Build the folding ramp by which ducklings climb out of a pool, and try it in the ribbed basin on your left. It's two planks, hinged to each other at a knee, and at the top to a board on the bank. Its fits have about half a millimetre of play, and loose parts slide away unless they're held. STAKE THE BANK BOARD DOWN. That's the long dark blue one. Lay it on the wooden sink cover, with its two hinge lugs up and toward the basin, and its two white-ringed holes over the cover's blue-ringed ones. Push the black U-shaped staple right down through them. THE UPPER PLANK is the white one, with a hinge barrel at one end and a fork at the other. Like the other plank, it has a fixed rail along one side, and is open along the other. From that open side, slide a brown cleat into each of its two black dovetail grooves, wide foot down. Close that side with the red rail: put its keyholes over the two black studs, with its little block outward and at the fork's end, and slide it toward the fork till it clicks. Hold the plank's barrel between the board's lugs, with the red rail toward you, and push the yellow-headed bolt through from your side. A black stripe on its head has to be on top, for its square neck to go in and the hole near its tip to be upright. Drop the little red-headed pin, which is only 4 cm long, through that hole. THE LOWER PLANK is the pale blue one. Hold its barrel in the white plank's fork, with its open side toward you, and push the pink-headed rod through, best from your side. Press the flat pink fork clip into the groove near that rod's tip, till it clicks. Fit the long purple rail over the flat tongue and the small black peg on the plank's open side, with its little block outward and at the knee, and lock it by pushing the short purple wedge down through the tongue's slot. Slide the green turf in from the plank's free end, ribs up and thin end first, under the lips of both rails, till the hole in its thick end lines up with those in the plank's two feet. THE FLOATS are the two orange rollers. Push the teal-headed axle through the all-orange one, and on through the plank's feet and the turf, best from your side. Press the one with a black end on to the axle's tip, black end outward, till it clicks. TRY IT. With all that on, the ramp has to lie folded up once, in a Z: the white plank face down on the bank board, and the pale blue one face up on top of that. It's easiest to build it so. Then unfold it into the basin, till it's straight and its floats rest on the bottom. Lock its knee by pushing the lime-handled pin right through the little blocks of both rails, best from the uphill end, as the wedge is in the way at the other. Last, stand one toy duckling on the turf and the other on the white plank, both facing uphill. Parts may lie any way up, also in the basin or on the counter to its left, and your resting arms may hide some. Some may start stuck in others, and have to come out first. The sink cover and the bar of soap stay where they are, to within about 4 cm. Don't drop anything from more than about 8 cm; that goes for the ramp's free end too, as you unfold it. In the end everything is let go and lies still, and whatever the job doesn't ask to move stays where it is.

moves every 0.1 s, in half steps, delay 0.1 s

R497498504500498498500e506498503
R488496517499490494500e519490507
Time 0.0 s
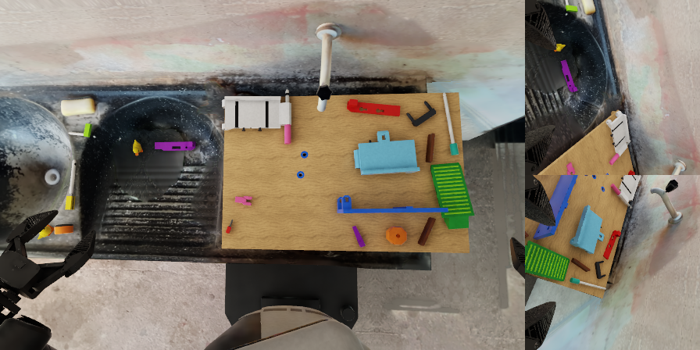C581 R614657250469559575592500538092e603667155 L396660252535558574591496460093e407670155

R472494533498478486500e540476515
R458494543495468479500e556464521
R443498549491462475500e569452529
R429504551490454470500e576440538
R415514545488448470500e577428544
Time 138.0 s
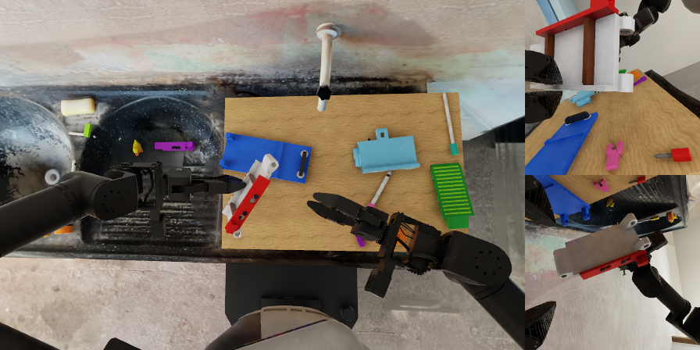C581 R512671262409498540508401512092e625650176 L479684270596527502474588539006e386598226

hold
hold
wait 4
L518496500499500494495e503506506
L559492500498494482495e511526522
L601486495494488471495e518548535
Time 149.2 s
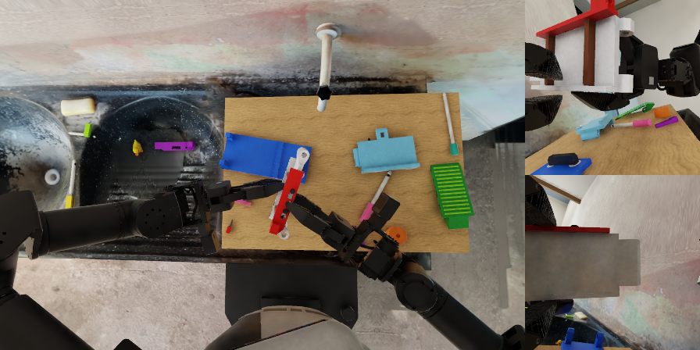C581 R499671263418479554495596529088e613664170 L502680269598500517495596529018e390613233

L486502500
L488502500
L488504500
L488504500
L490502501
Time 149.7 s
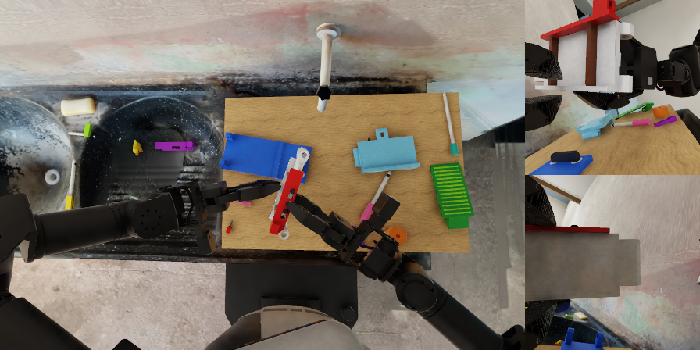C581 R499671263418479554495596529088e613664170 L500680269598500517495596529018e389612231

L490502501
L490502499
L492504499
L492502501
L492502501
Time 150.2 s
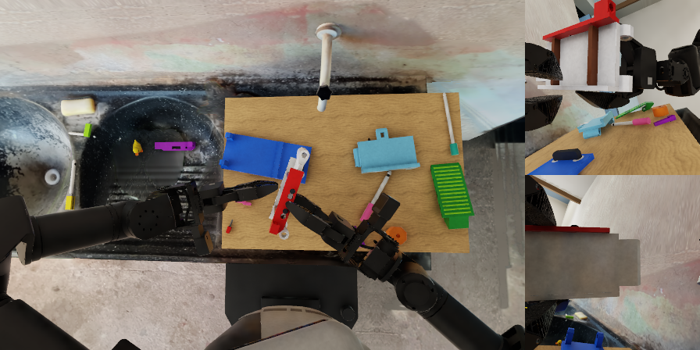C581 R499671263418479554495596529088e613664170 L498680269598500517495596529018e388612230

L490502501
L492504499
L492504501
L492502501
L490502501
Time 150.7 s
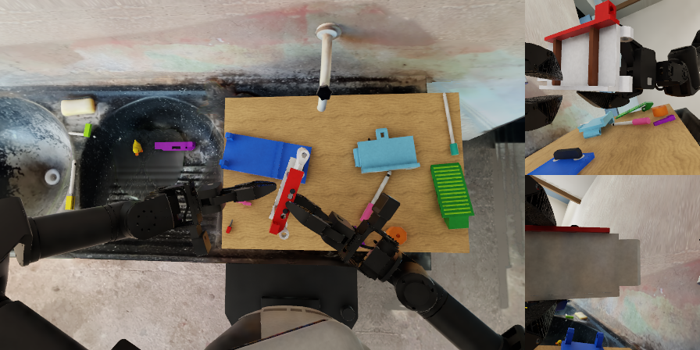C581 R499671263418479554495596529088e613664170 L497680268598500517495596529018e387612230

L492502499
L492504499
L494502501
L496502501
L498502502
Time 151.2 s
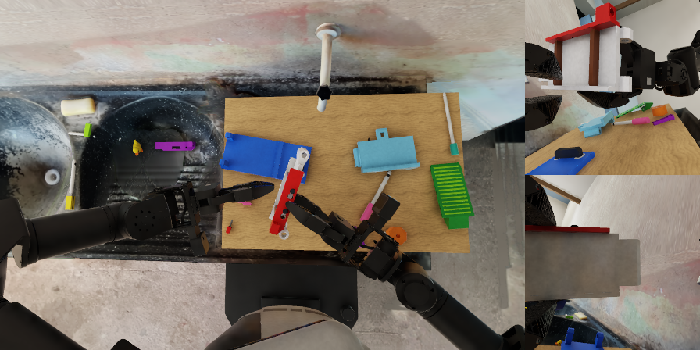C581 R499671263418479554495596529088e613664170 L496680268598500518495595529018e387611229

L498502502
L498502502
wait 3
L494504499500500502500e500496500
L484510500499502508500e498484498
L467516502500504516500e499466496
L449520505501502524500e497448492
L428524509500500530500e496436485
L412520509498500532500e495430477
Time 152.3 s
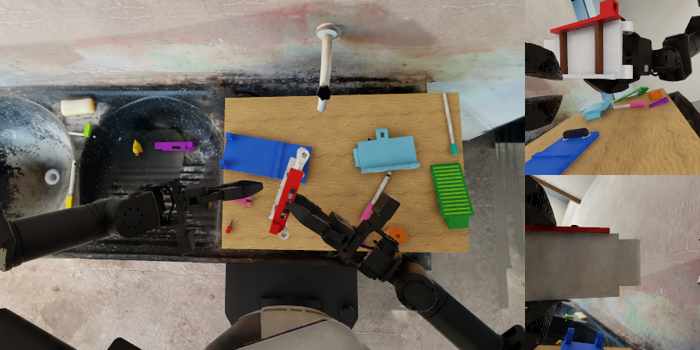C581 R499671263418479554495596529088e613664170 L485685269597516516480594528018e386602226

L398516511498496534500e494428469
L389512516500492534500e495430461
L388506511498490530500e496436457
L394498510499490526500e496444455
L406496508499490522500e496454457
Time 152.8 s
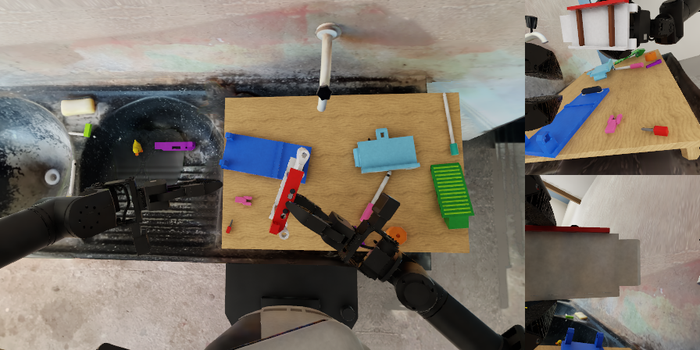C581 R499671263418479554495596529088e613664170 L459687271588542521454586524018e385587218

L427494504498490516500e497466465
L455496502499494510500e499478478
L482496502e499490490
L496498499
hold
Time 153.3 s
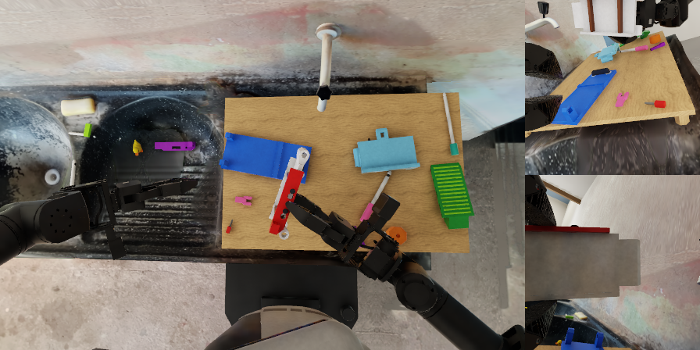C581 R499671263418479554495596529088e613664170 L449686272584549525446582521018e384582213

hold
hold
L464528501498496512500e502496502
L359592502494486544500e509490509
L221646491489478581500e518484518
L296596487490484557500e512488514
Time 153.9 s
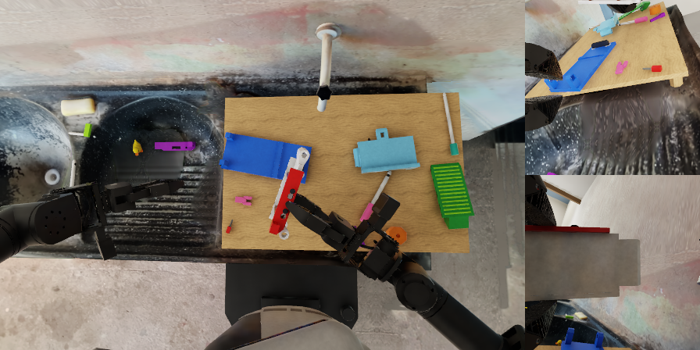C581 R499671263418479554495596529088e613664170 L429699272570566528429569515018e385580213

L248568467489484569500e516486514
L144548447487484597500e523480521
L243518458489490567500e516488516
L296482459491494553500e512490514
L325472467494496548500e513492512
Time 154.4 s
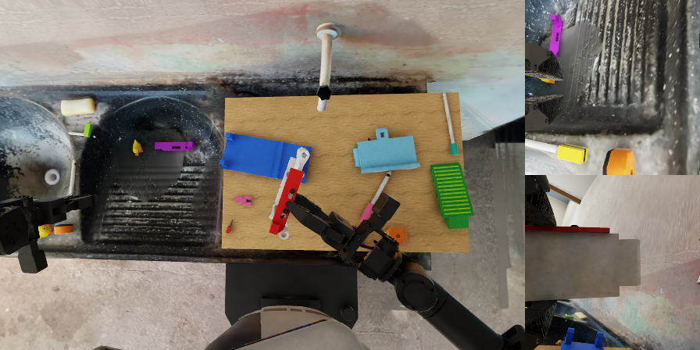C581 R499671263418479554495596529088e613664170 L359712263509596526400509500018e389577217

L394478478494498527500e507494507
L478494495
hold
L501500504
L504500503
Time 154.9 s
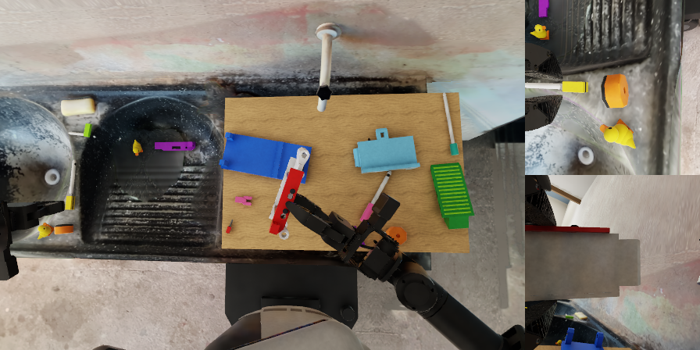C581 R499671263418479554495596529088e613664170 L345709260497597523400497499018e390577218

L504500503
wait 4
L500510498502500498514
L499522496502502498515
L499532492500502498511
L499532494
L498520498
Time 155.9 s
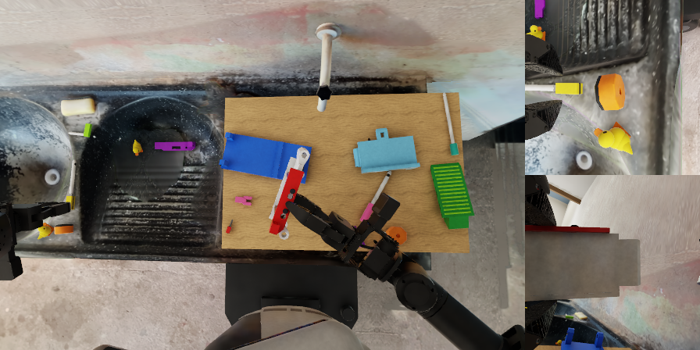C581 R499671263418479554495596529088e613664170 L345713259498597524400498500032e388579218

L498520500
L496524503502500498500
L498524500
L500522502
L499522506
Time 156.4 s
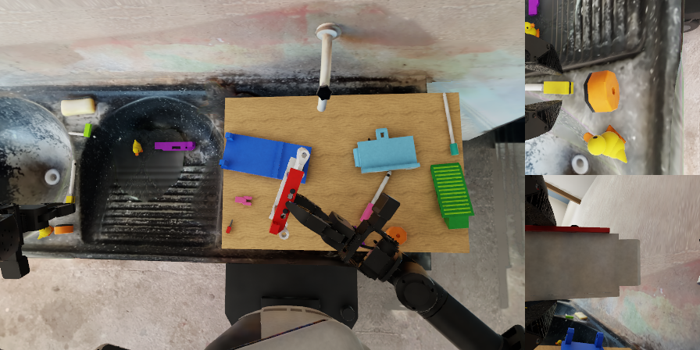C581 R499671263418479554495596529088e613664170 L345719259499597524400499500032e386584218

L497514504
L498506500
L498502500500500500467
L498502500500500500467
L498502500500500500477
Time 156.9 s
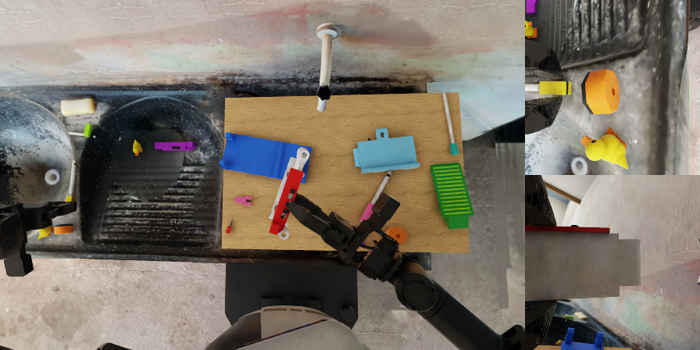C581 R499671263418479554495596529088e613664170 L345721260499597525400499501020e386585219

L500502498500500500484
L500502498500500500484
L500502498500500500484
L500490498
L500478498
L498456502
L498438502
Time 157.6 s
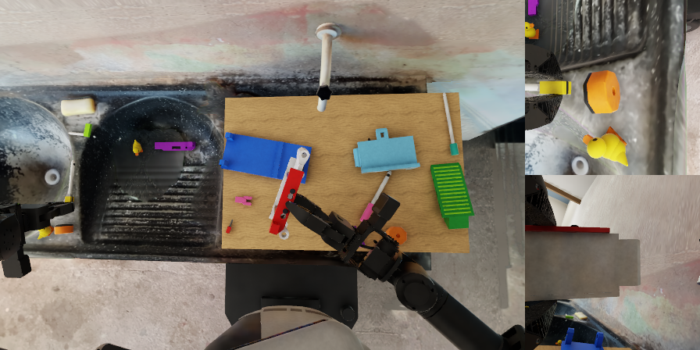C581 R499671263418479554495596529088e613664170 L345718259500597525400500501017e386583218

L496430501
L496428501
L496456501
L496484501
hold
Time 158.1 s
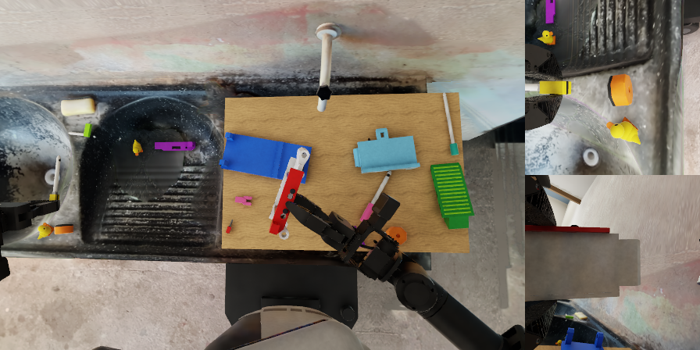C581 R499671263418479554495596529088e614664170 L345705260500597525400499501017e391574217

hold
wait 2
R524470499
R550440501
R562426502
R559428498
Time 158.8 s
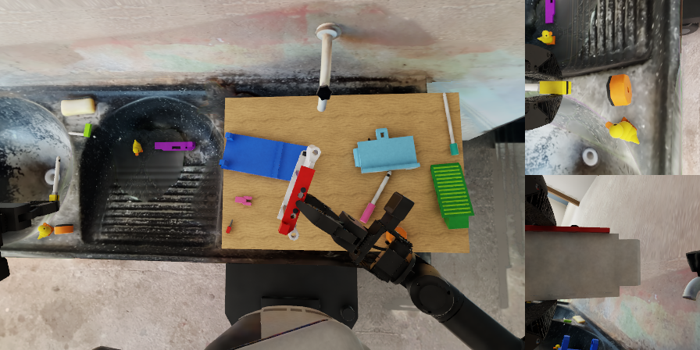C581 R508661264418479554494596528088e620657170 L345705260499597525400499501017e391574217

R533460496
R508490497
hold
hold
hold
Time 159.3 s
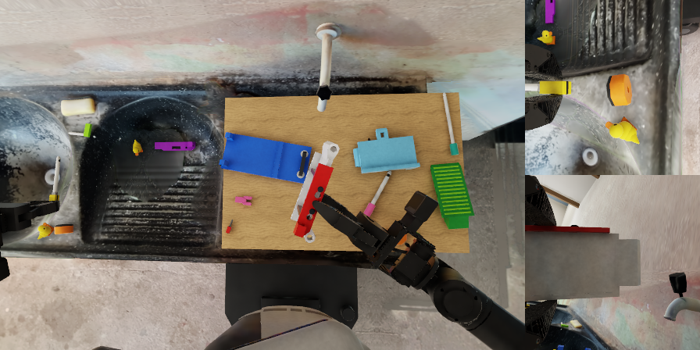C581 R512656263418479554495596529088e627647171 L345705260499597525400499501017e391574217

R502504500500498498490e502496502
R506516499501496490490e509486509
R510532497503492480490e518470516
R517548496504490470490e525454523
R526562499505486462490e530438532
R533570498504482454490e531424542
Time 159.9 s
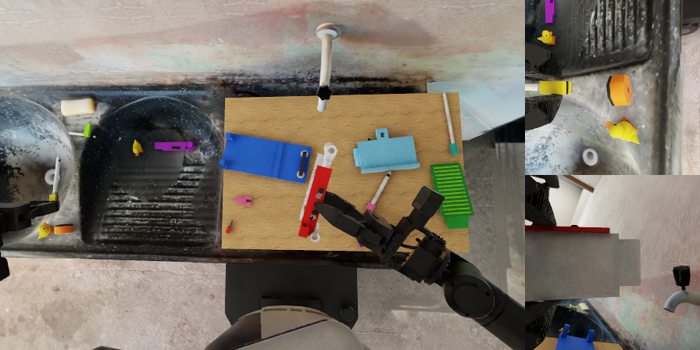C581 R515665262412494547510594531088e631637177 L345705260499597525400499501017e391574217

R542572502507480448490e529412552
R550570503509476445490e522402561
R556570507510472439490e513394572
R556560516510470437490e501388583
R555550523512468437490e486388589
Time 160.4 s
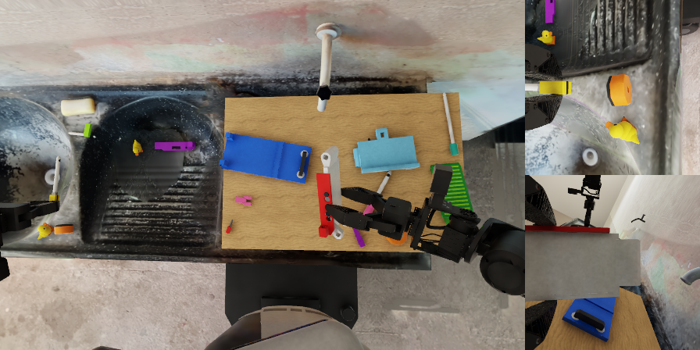C581 R526681263410534529544579543088e635616191 L345705260499597525400499501017e391574217

R549540529514464437490e471392595
R540530532516462440490e455396597
R525516538517460444490e441404597
R509510538517458446490e427414597
R491502539519458450490e415426594
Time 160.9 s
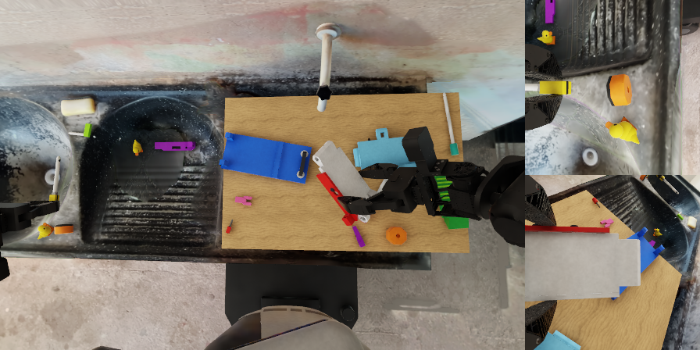C581 R536690269434575509558543569088e625590215 L345705260499597525400499501017e391574217

R473498537518458456490e408438585
R458496531517460462490e403450578
R447496523517462466490e402462568
R440496514516464472490e406472556
R436496508513466478490e413480547
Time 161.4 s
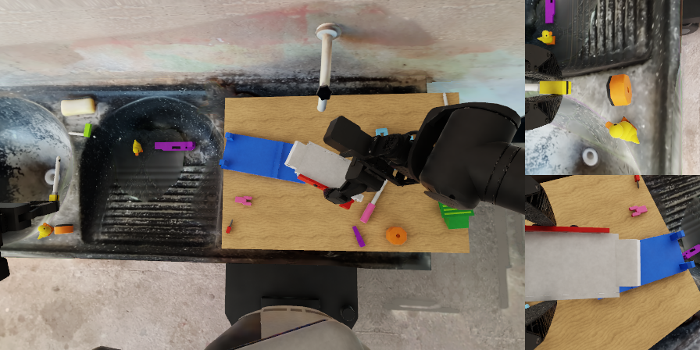C581 R525689276465594503536510593088e600575235 L345705260499597525400499501017e391574217

R443498503511472481490e423486536
R449500501510478487490e438492526
R464500499507484491490e455496518
R480500501505492495490e472498510
R493498505e489500505
